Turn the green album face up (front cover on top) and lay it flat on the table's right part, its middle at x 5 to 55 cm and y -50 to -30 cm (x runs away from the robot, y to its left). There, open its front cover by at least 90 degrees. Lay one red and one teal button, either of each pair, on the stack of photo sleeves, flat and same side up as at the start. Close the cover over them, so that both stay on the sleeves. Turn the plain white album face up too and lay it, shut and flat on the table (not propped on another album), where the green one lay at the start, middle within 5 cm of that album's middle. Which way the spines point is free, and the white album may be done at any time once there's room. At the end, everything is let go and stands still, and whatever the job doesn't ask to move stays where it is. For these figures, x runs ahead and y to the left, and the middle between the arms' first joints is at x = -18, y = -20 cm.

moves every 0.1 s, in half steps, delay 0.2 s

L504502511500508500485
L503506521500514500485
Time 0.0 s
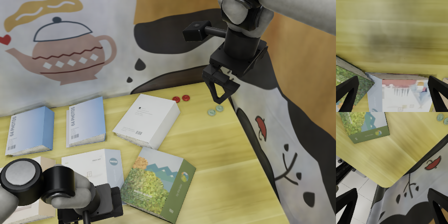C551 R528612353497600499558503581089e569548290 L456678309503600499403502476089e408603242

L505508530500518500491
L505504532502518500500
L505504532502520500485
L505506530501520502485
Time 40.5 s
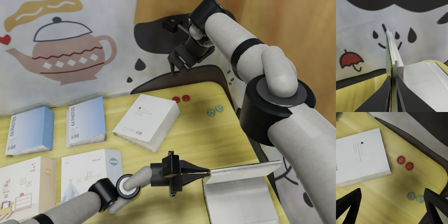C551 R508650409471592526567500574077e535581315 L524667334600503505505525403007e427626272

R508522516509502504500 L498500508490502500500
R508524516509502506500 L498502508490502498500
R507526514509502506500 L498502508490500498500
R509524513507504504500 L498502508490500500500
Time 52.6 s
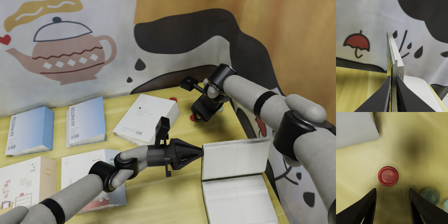C551 R523696400477596517565502576041e556607321 L521667348600496505504470405007e431627277

R487478511
R487478511
R485478511
R490482508
R493488504
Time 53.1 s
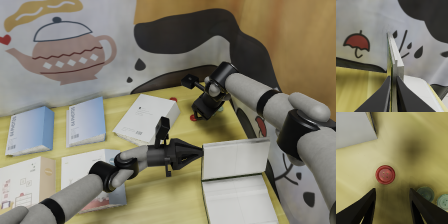C551 R524695401478596518565501576042e557606321 L521667348600496505504470405007e431627277

R495494503
R501498502
hold
R495512503
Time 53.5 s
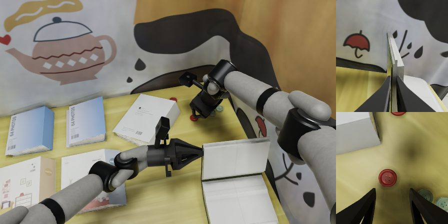C551 R522693401477595519564501577042e557606321 L521667348600496505504470405007e431627277

R489524502
R486524499
R487526493
R491524496
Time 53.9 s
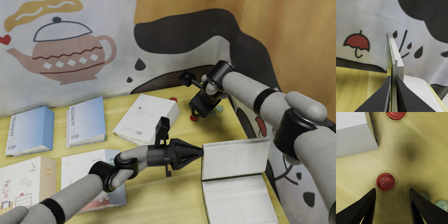C551 R521694403477595520564499577042e555606321 L521667348600496505504470405007e431627277

R489522495
R487522493
R487518493496498499500
R491518494
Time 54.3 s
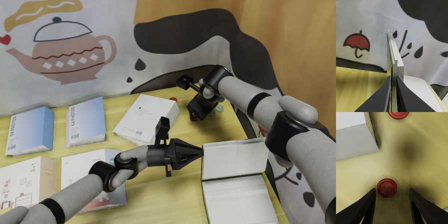C551 R520698403478595521564498577042e552608321 L521667348600496505504470405007e431627277

R489520495
R491518494
R496514491498500501495
R496508493498500501495
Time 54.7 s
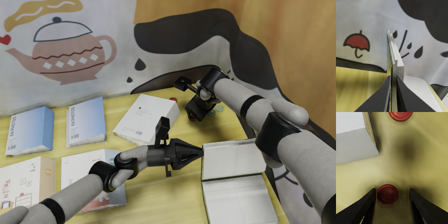C551 R519700404478595521564498577042e548609321 L521667348600496505504470405007e431627277

R498506493498500501492
R499506494498500500492
R499506496498500501492
R501506496498500500492
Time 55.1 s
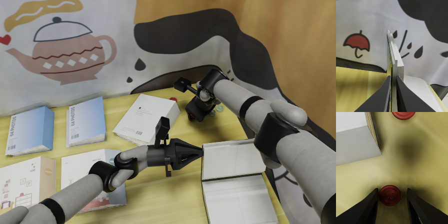C551 R519700403478595520564499577034e548609321 L521667348600496505504470405007e431627277

R499504496498500500492
R499504496498500500492
R499504496500500500492
R499504496500500500495
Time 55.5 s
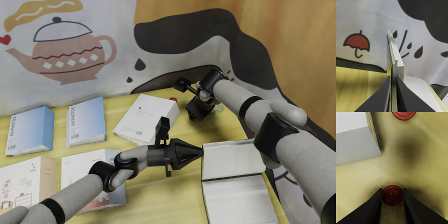C551 R519700403478595520564499577026e548609321 L521667348600496505504470405007e431627277

R501504496498500501506
R503506497
R500504498
hold
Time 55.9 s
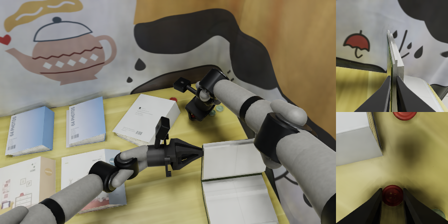C551 R518700403477595520564499577026e548609321 L521667348600496505504470405007e431627277

hold
R508468492
R514436483
R521400482502496492500
R518374492505490487500
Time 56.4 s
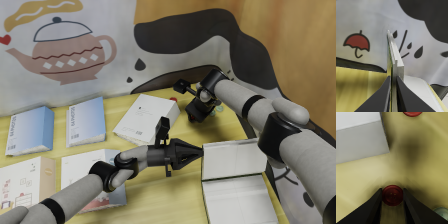C551 R518700399477596516563502578026e550607321 L521667348600496505504470405007e431627277

R498368481504482484500
R488374466500480484500
R487376462498478483500
R485374461497478485500
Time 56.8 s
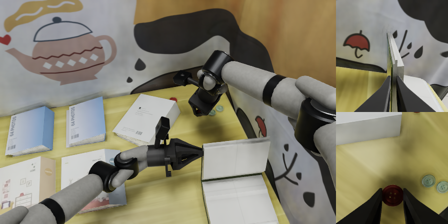C551 R520681393485598514556497583026e561595320 L521667348600496505504470405007e431627277

R487376458498478483500
R489380452498476481500
R493396435499474479500
R498406423499474477500
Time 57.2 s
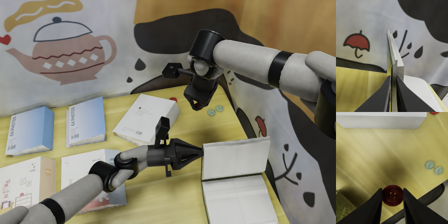C551 R518661382495600507542496590026e562580316 L521667348600496505504470405007e431627277

R504436423498478481500
R508454432499482485500
R510468432499486487500
R506478456498492491500
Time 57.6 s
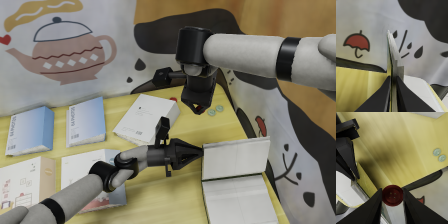C551 R517647367508600505525493596026e562567309 L521667348600496505504470405007e431627277

R504478458500490492500e498464473
R507482444500488490500e500460467
R503480429498484489500
R497478460503488495500
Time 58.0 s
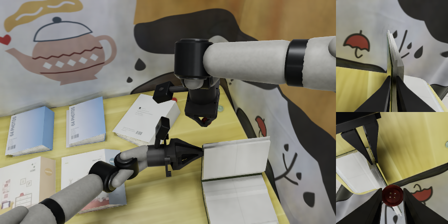C551 R520646355516599501519496598026e564561305 L521667348600496505504470405007e431627277

R503480460502490492500
R513484446500488490500
R509484428499484487500
R502482459502490492500e489466467
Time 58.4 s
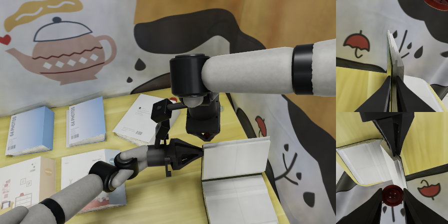C551 R521645344521598501510497599026e564557301 L521667348600496505504470405007e431627277

R509494463504492493500e487472470
R508504450502486490500
R508508434500482490500
R505504460501490494500
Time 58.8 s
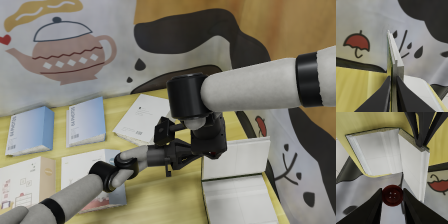C551 R523645333528596501503498600026e564553296 L521667348600496505504470405007e431627277

R510520476501494496500
R514540477503496495500e485502503
R519556463499494494500e479508509
R503530478500494498500
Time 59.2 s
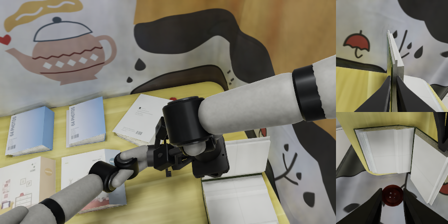C551 R525649325532595502496499600026e563552296 L521667348600496505504470405007e431627277

R498532493
R507552496
R513572489
R505542495
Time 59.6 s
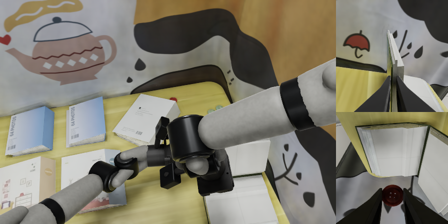C551 R528659320534594503494500600026e561555299 L521667348600496505504470405007e431627277

R502540499e486518515
R506552499e485526519
R512568495
R503542495
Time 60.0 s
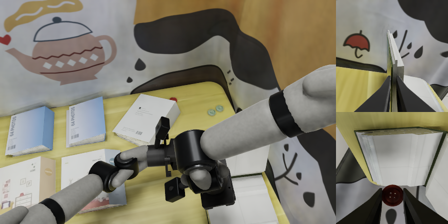C551 R530670318534594502493500600026e560561304 L521667348600496505504470405007e431627277

R500538498
R503540503
R507546498
R505536497
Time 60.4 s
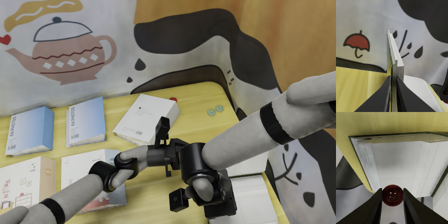C551 R533680317534594502493500600026e558568308 L521667348600496505504470405007e431627277

R500526502
R499516504
R497514505
R496512509
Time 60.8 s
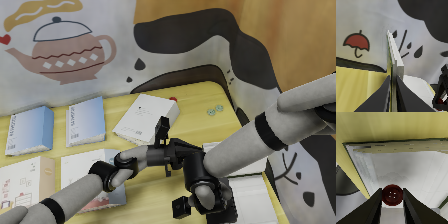C551 R534688315535594502493501600026e558574311 L521667348600496505504470405007e431627277

R496512507
R496512507
R496512507
R496512507
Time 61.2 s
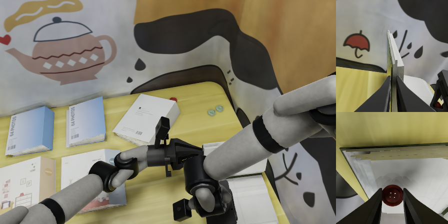C551 R535691315535594501493501600026e557576312 L521667348600496505504470405007e431627277

R496506507e505512505
R494500509504498501518e505508503
R496496509504498501518
R497494512504498501512
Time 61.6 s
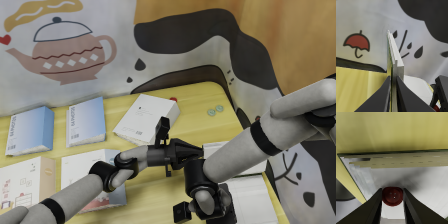C551 R535694315535594501493502600028e557579313 L521667348600496505504470405007e431627277

R497492512
R496492509
R498494508
R499496506
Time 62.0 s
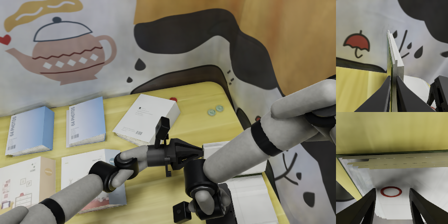C551 R535694315534594501493501600042e558580314 L521667348600496505504470405007e431627277

R499496504
R500498502
hold
hold
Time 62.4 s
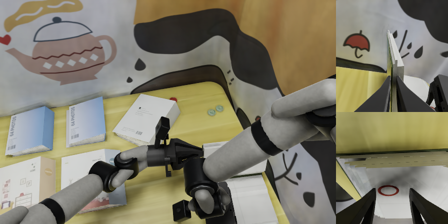C551 R534693316534594503493500600042e558578313 L521667348600496505504470405007e431627277

hold
R500456500
R500412502
R496386509500494498500
R496388518500490498500
R496390518501486496500
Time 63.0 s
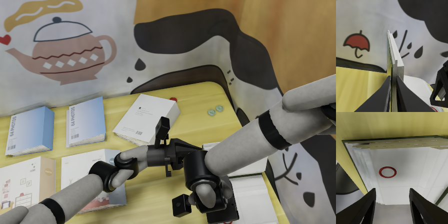C551 R534682317534594504492499600042e560570309 L521667348600496505504470405007e431627277

R495390521501486496500
R494392525501486496500
R491392529500486498500
R488406549499490504500
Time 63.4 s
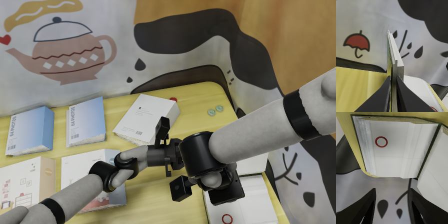C551 R533661321536593507482499598042e563554297 L521667348600496505504470405007e431627277

R492418566501494506500
R496452575500500508500
R499476574500504508500
R501494564496506509500
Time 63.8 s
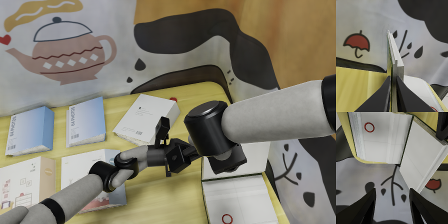C551 R530643332533594510476498597042e565545285 L521667348600496505504470405007e431627277

R501504564494506509500
R501510566496506509500
R501512566496508509500
R495512563493506511500
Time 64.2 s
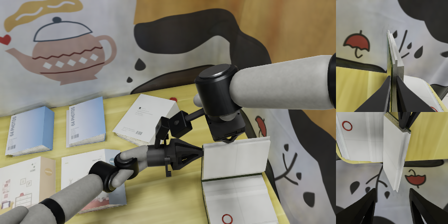C551 R531640347527596510480495598042e566547287 L521667348600496505504470405007e431627277

R496512567495506511500
R499514566496508509500
R497514565494508509500
R495514565493506511500
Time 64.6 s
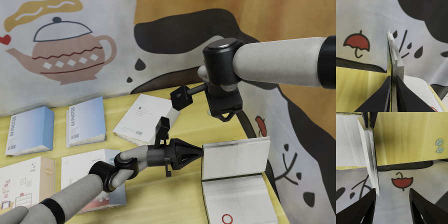C551 R531641362521597509486494599042e565551294 L521667348600496505504470405007e431627277

R497514565495506511500
R499516564496506509500
R497516565496506509500
R493516564495506511500
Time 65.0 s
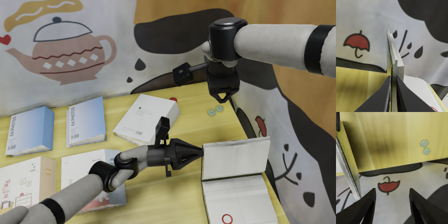C551 R531641376514599507493494600042e562557301 L521667348600496505504470405007e431627277

R498526561493506511500
R502536560493508511500
R503542556493508513500
R504556544495508513500
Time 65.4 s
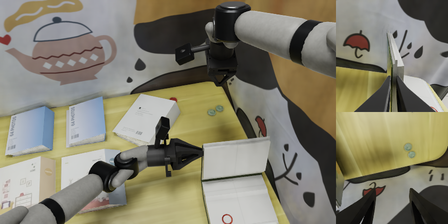C551 R531642391506600507499493600042e558565308 L521667348600496505504470405007e431627277

R508568535495508513500
R510574529495508513500
R514578520495508513500
R514580512497508514500
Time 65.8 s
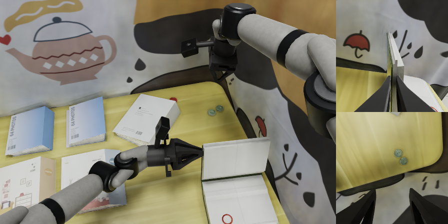C551 R533651401497600505507496600042e554576314 L521667348600496505504470405007e431627277

R517582506497508512500
R518582504497508512500
R515580506497506512500
R514574503497506512500
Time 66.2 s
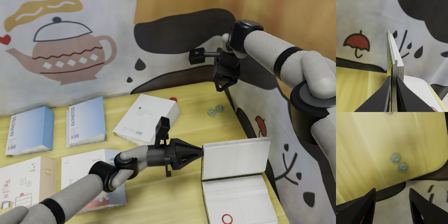C551 R536665404488599504514497599042e553585317 L521667348600496505504470405007e431627277

R506554499498504508500e500534508
R499546498
R498540500
R494540499500500502500
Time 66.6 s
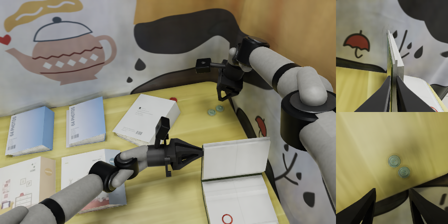C551 R539676406482598504518499598042e552593319 L521667348600496505504470405007e431627277

R493540494
R493532496
R495526497
R495524497498498501500
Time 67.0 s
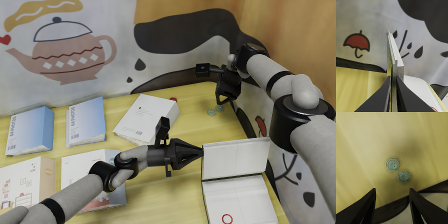C551 R539682406481598505519499598042e550596320 L521667348600496505504470405007e431627277

R497524495
R498526493498500501500
R498524493
R499516496
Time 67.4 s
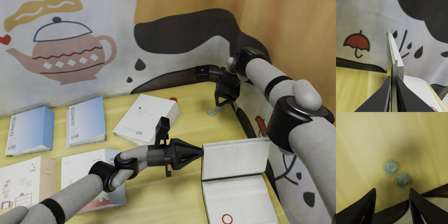C551 R539685407480598505520498598042e550598321 L521667348600496505504470405007e431627277

R499508498
R499506498
R499506496
R499506496
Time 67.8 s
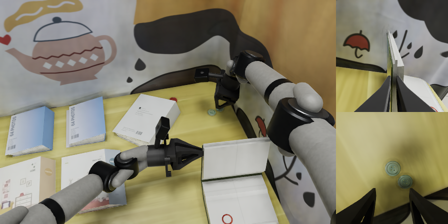C551 R539687407480598505520499598042e551600321 L521667348600496505504470405007e431627277

R497504497
R499504498
R499504498
R499502498
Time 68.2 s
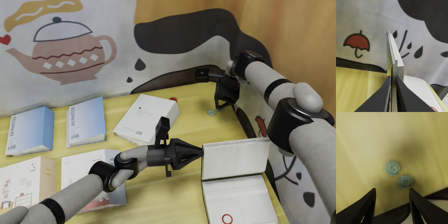C551 R539687406480598505520499598042e551600321 L521667348600496505504470405007e431627277

hold
hold
hold
hold
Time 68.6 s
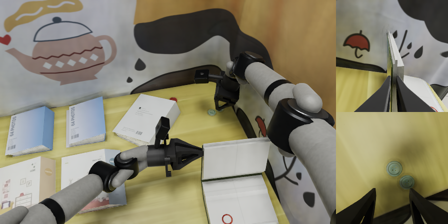C551 R539688406480598504520500598042e551600321 L521667348600496505504470405007e431627277

R491522504500500502500
R486540505
R491550496
R501550488494500501500
R497534495
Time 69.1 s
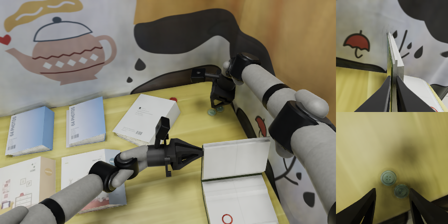C551 R536691408479597507519497598042e553604322 L521667348600496505504470405007e431627277

R495528497
R495524497
R489524493
R490522491496500501500
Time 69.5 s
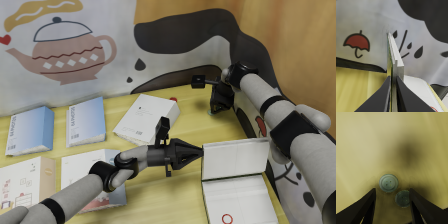C551 R536696409478597506520498598042e555612322 L521667348600496505504470405007e431627277

R494516492
R495516495
R495516497
R492514492
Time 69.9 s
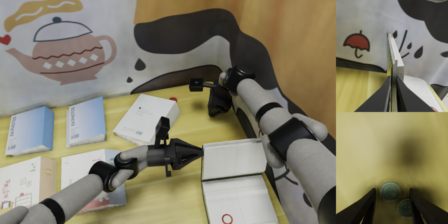C551 R535700408478597505520499598042e555616322 L521667348600496505504470405007e431627277

R492510490496498499495
R496508493496500499495
R496508493498500500492
R496508493498500501492
